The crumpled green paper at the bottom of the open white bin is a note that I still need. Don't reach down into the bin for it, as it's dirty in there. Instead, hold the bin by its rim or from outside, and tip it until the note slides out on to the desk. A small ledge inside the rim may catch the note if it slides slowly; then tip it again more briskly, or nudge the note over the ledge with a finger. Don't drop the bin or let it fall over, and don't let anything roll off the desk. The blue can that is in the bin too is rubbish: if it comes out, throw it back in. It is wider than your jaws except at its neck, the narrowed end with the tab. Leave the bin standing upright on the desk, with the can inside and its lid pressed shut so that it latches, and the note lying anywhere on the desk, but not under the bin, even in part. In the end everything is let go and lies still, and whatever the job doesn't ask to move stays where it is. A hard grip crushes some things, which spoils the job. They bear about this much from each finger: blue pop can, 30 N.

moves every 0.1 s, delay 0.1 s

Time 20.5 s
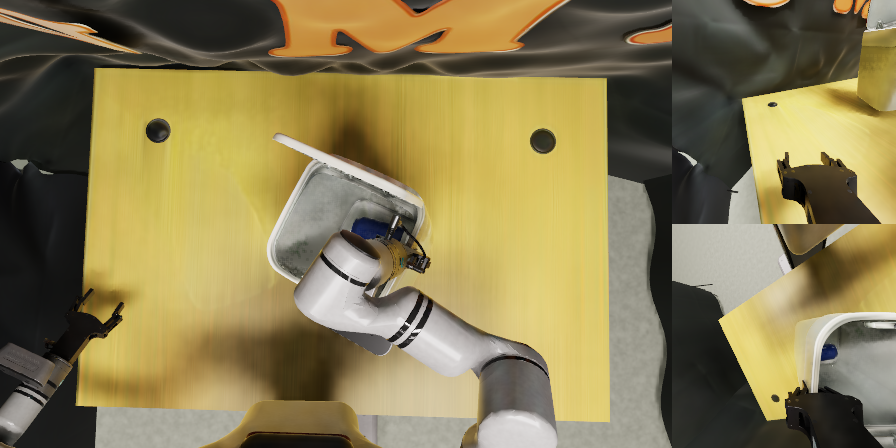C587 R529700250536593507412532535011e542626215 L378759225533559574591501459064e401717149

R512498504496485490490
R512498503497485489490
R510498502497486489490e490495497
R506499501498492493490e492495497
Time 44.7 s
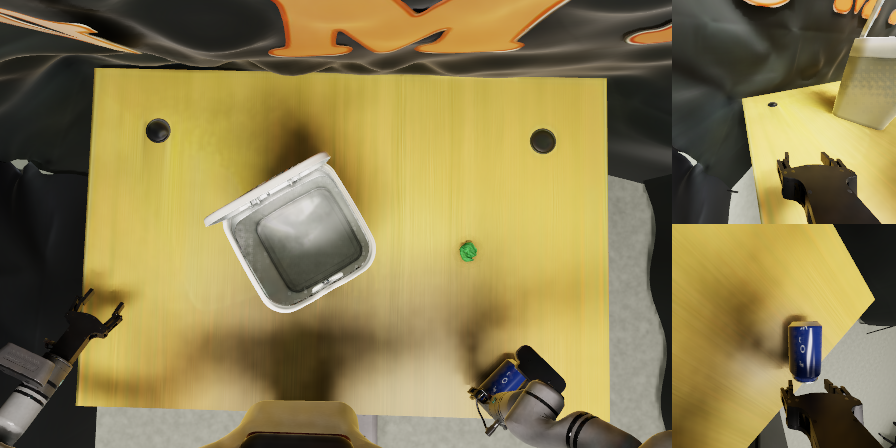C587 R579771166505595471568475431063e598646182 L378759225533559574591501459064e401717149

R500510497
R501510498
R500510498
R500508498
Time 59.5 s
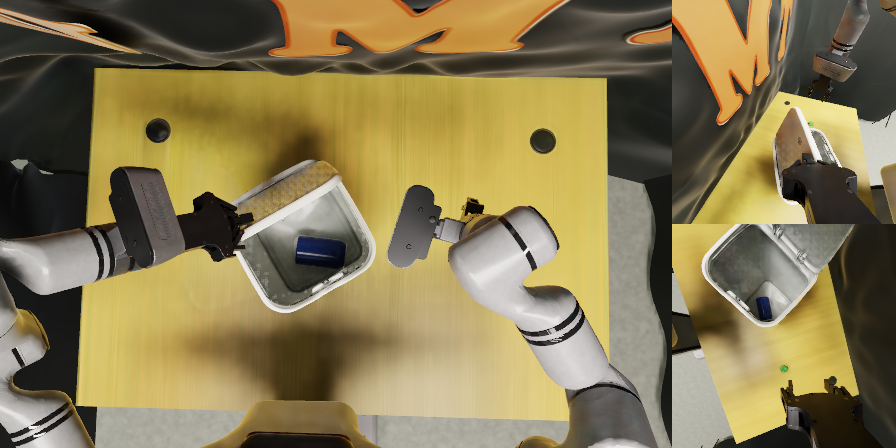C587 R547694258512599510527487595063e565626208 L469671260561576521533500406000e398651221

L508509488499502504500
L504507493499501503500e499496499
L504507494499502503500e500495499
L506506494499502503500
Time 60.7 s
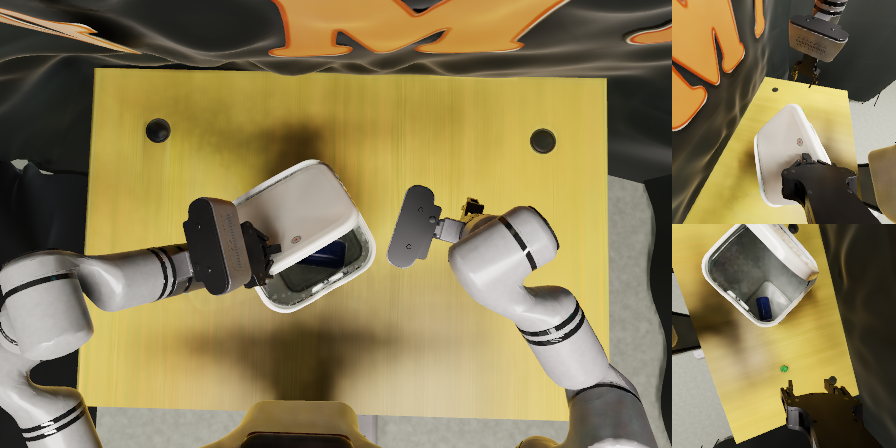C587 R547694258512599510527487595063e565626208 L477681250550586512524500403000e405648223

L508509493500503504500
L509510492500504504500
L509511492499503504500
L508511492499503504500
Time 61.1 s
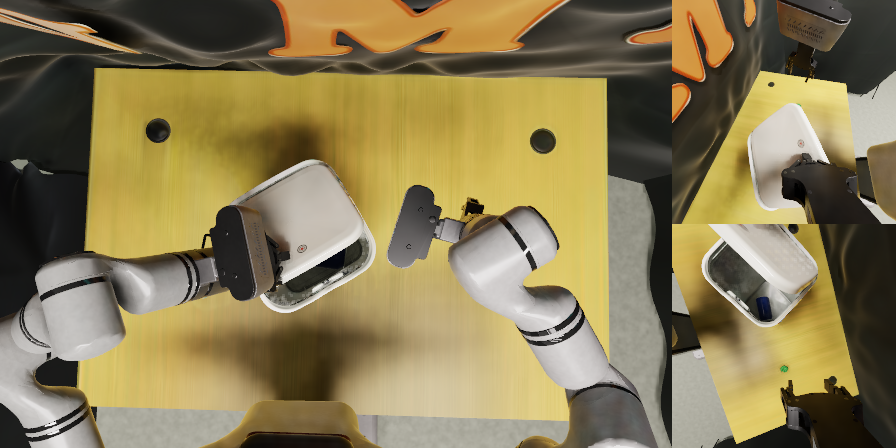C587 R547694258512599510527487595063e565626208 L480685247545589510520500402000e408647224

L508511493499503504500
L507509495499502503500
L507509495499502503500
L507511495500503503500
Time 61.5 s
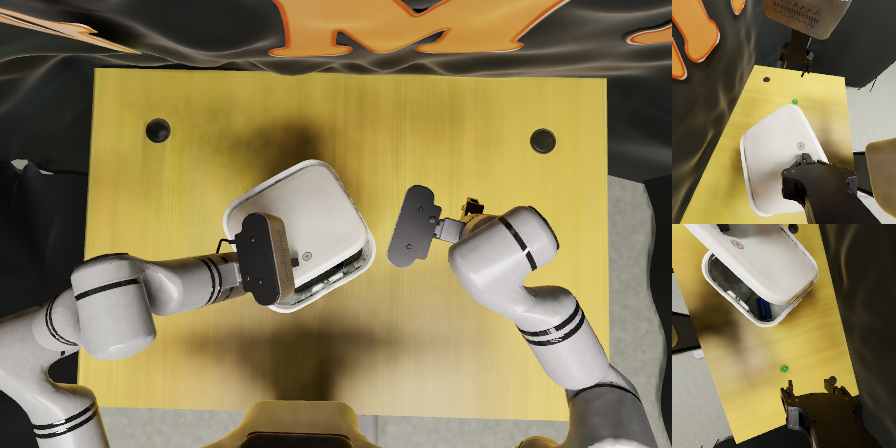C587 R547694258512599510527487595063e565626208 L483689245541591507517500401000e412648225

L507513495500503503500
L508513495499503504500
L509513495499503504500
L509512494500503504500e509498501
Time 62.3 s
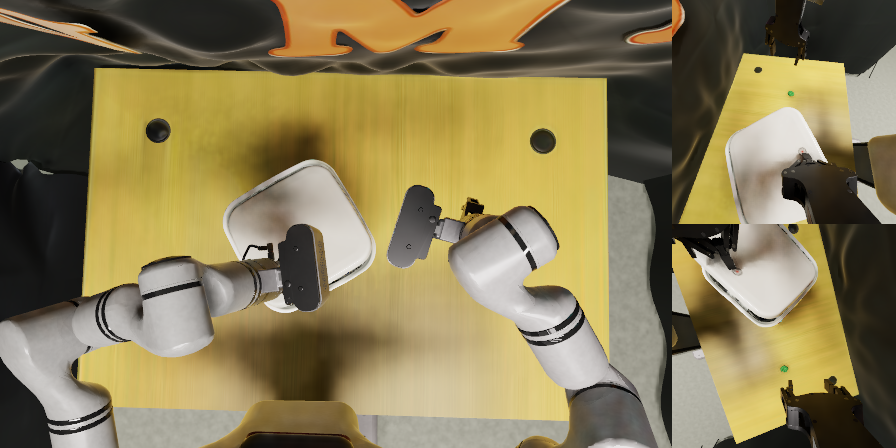C587 R547694258512599510527487595063e565626208 L488698242532595504511500401000e419649226

L507512497500502503500
L507511497500502502500
L506509498500502502500
L506509498
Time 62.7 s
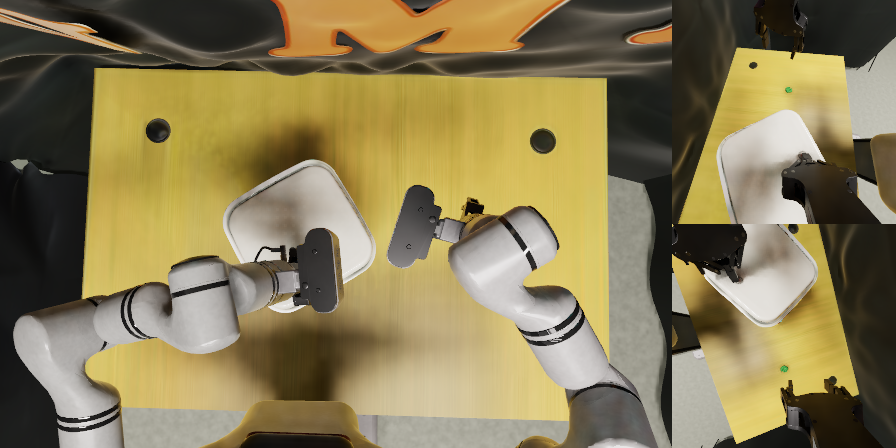C587 R547694258512599510527487595063e565626208 L490703241528596503509500400000e423650227

L505507498500502502500
L503507498
L502507499
L502508499
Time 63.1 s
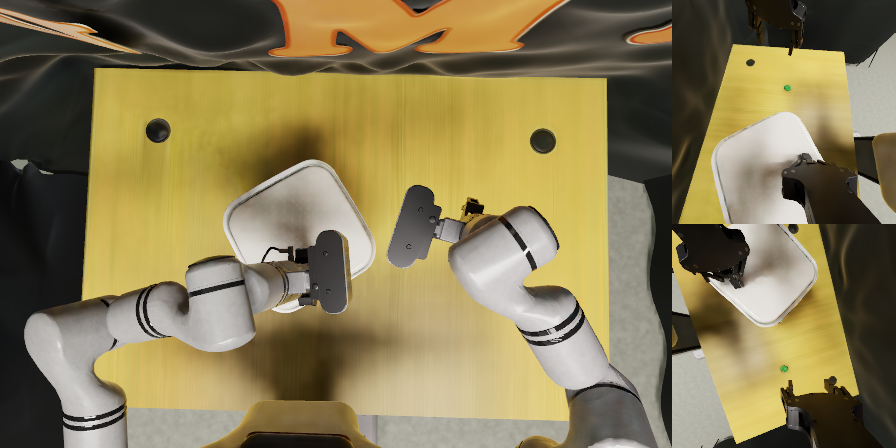C587 R547694258512599510527487595063e565626208 L491705240526596502507500400000e425651227

L502507499
L501506499
L501506499
L501506499
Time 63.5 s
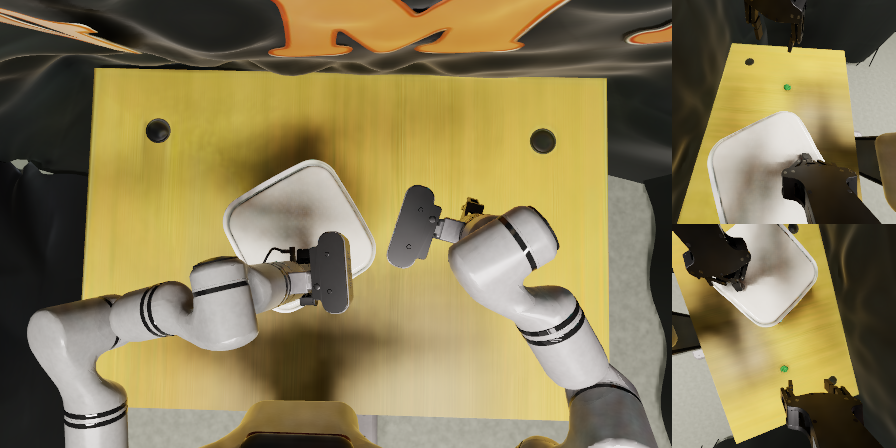C587 R547694258512599510527487595063e565626208 L491707240526596502507500400000e425652227

L501506500
L501506500500501501500
L502506499
L502504499
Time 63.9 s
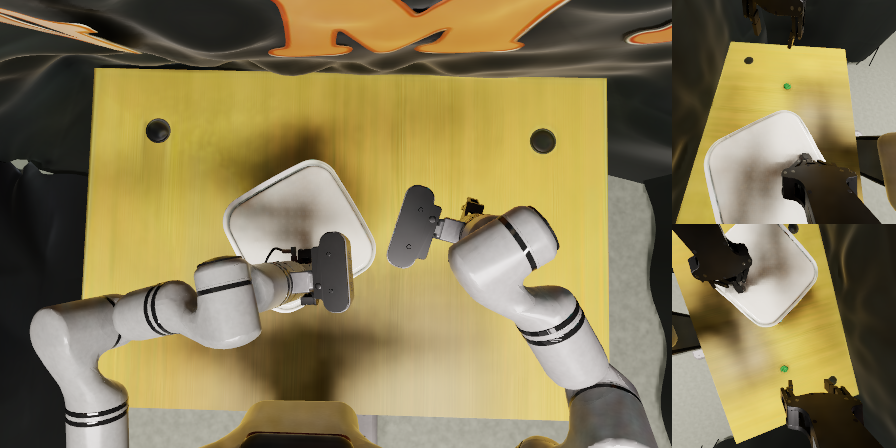C587 R547694258512599510527487595063e565626208 L491709240525597502506500400000e425653227

L501504499
L501505500
L501506500
L501506500
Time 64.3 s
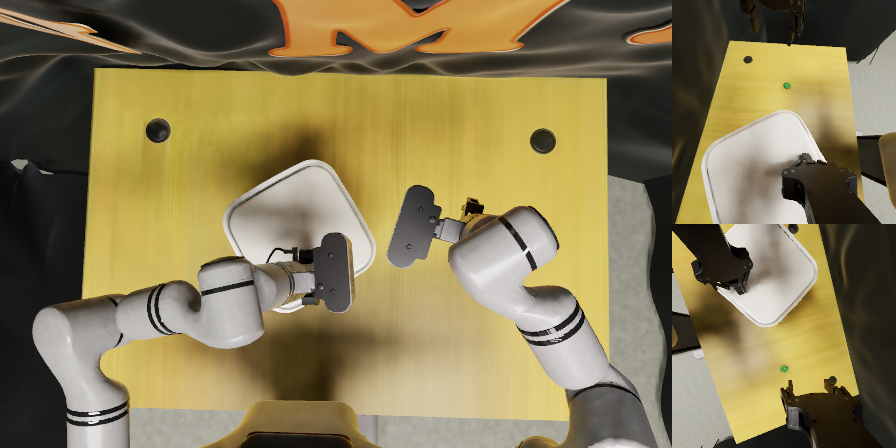C587 R547694258512599510527487595063e565626208 L492711240526597502506500400000e425654227

L500505499
L500503499
hold
hold
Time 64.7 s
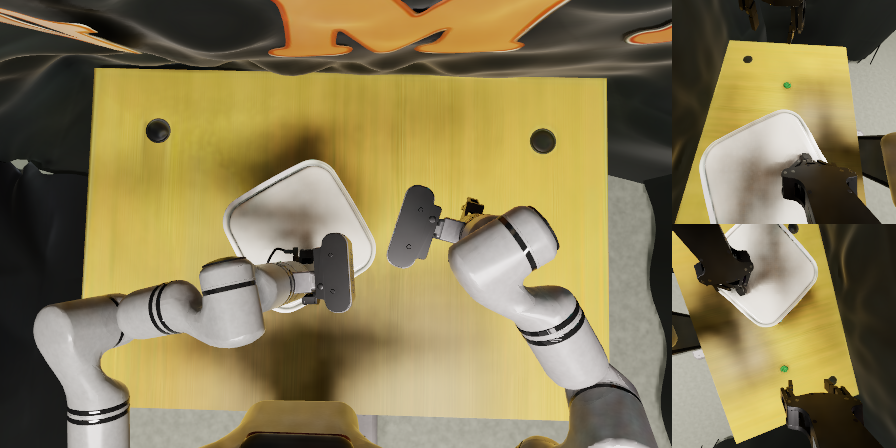C587 R547694258512599510527487595063e565626208 L492712240526597502506501400000e425654227

hold
L500502499
L500503499
L500503499
L500503499
L500503499
L500503499
L500503499
L500503499
L500503499
L500503500
L500503500
L500503499
L500503499
L500503499
L500503499
L500497499499500500540
L500491499499500500540
L500491501500500500540
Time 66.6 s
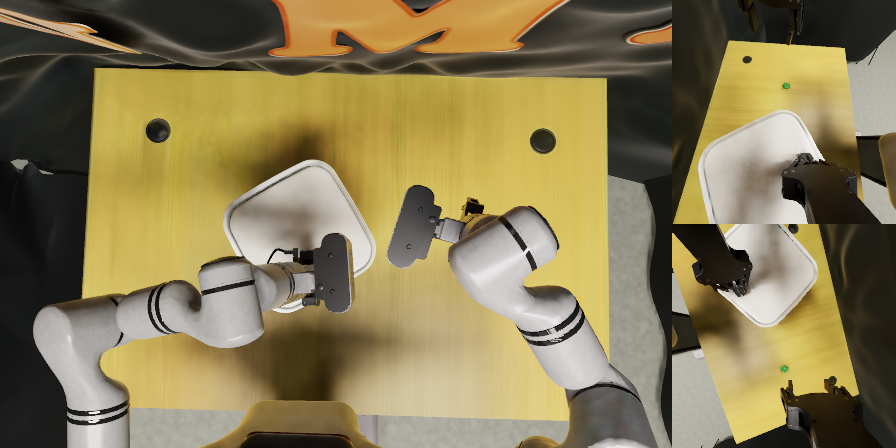C587 R547694258512599510527487595063e565626208 L492710240526597501506500400025e425653227

L497489501501500501538
L496486499500500500524
L496484499500500499512
L495485499
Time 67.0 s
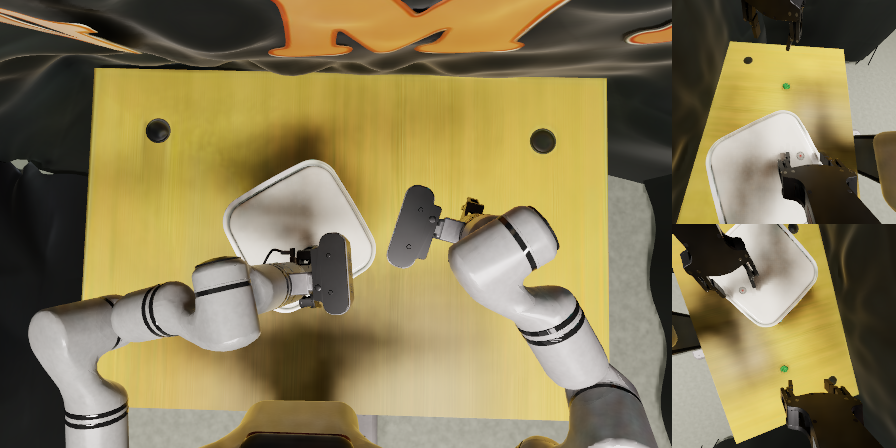C587 R547694258512599510527487595063e565626208 L490706240526597501507500400063e425651227

L496486499
L495487499
L494487499
L493486498
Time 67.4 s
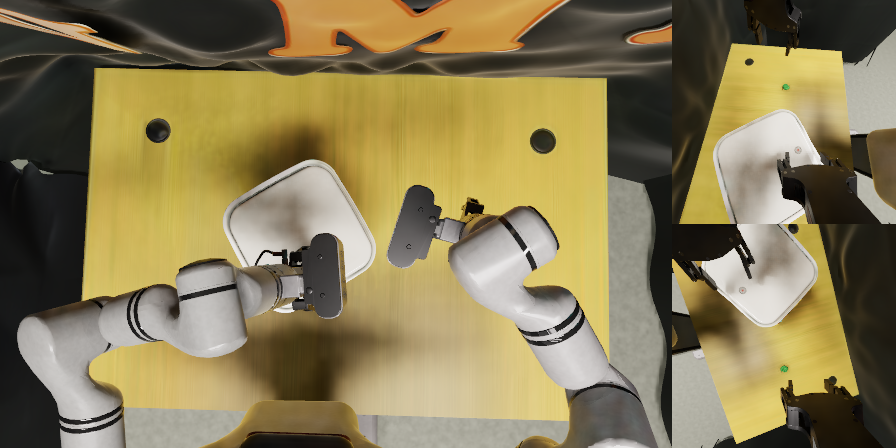C587 R547694258512599510527487595063e565626208 L488701239526597501507500400063e424648226

L493486498
L493487498
L493487498
L493486498e493485496
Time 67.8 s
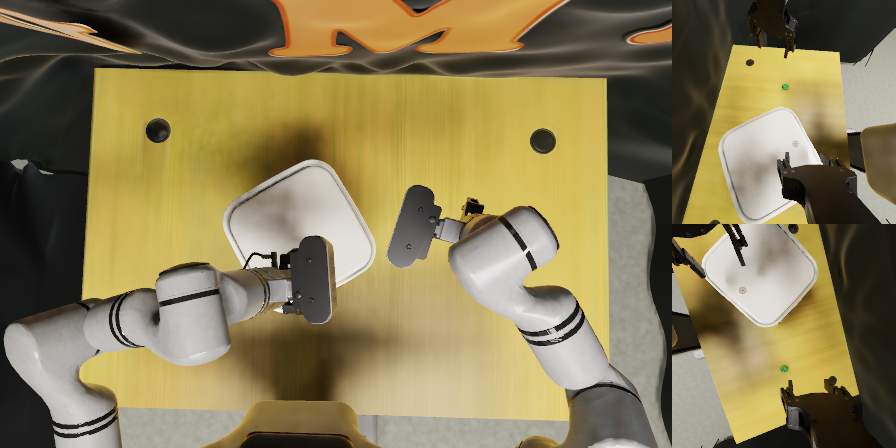C587 R547694258512599510527487595063e565626208 L485696238526597501507500400063e422644225

L493486498e493484495
L494485499
L494487499
L496492499
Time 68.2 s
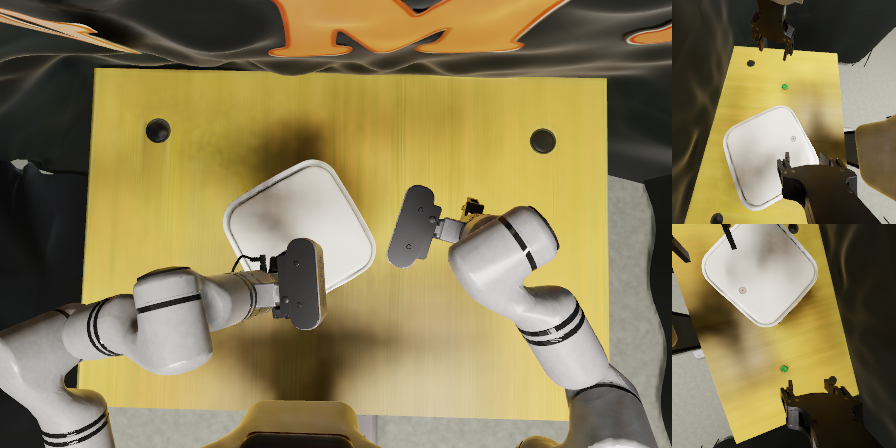C587 R547694258512599510527487595063e565626208 L482691237526597501507500400063e419641224

L499497500
hold
hold
hold
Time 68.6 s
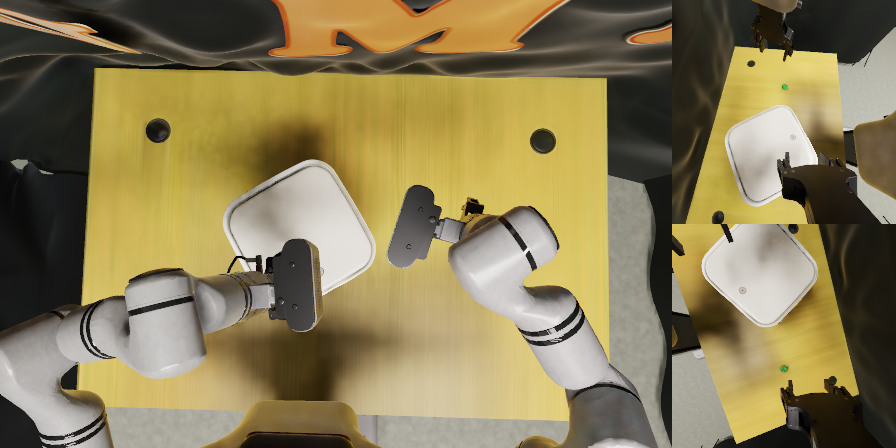C587 R547694258512599510527487595063e565626208 L482690237526597502507500400063e419640224

hold
hold
hold
hold
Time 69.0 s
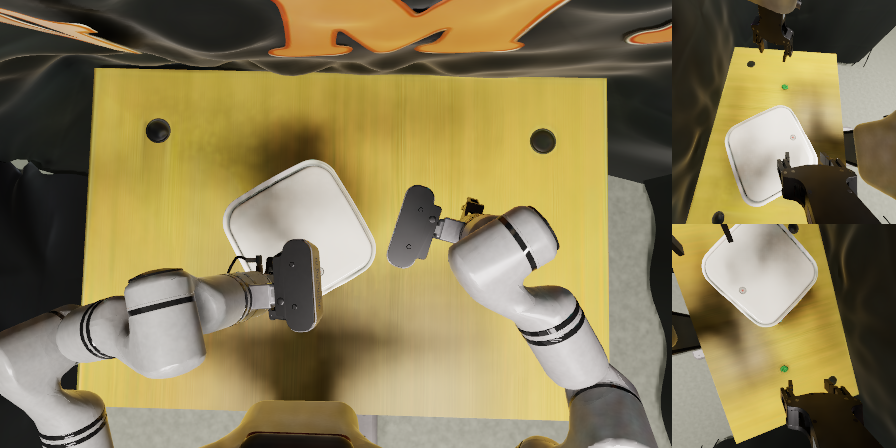C587 R547694258512599510527487595063e565626208 L482690237526597502506500400063e419640224

hold
hold
hold
hold
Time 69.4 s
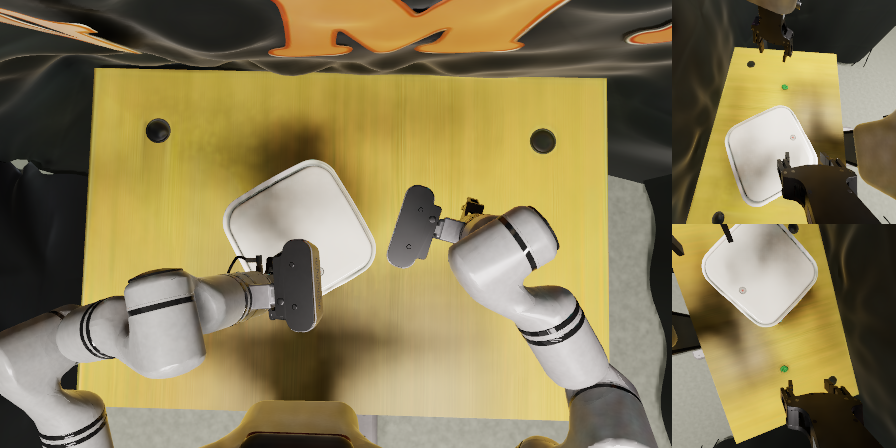C587 R547694258512599510527487595063e565626208 L482690237526597502506500400063e419640224

hold
hold
hold
hold
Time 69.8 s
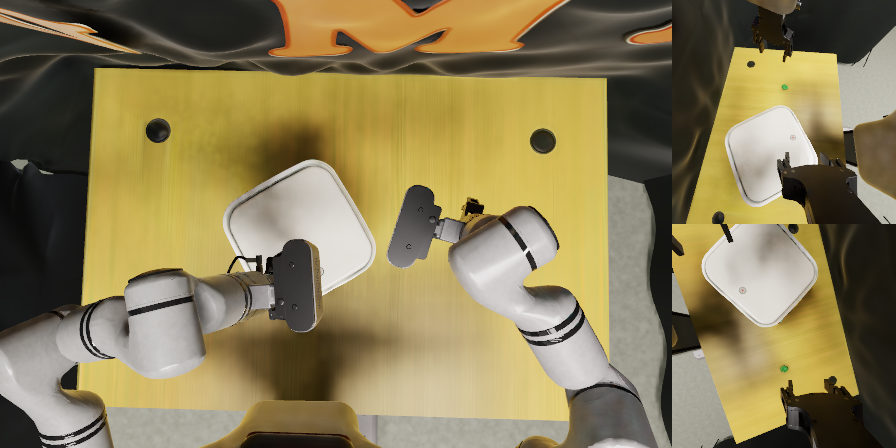C587 R547694258512599510527487595063e565626208 L482690237526597502506500400063e419640224

done
